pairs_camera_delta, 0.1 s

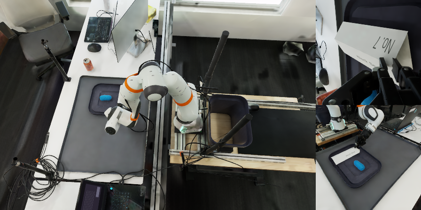R -281 11 1579, 6 -44 90, -2 90 44, 15. Camera 1485, 1 -45 -89

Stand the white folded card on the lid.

position x=-9 y=+6 z=+15 rotation rx=+0.1 ry=-1.9 rz=+0.3 grip=+33
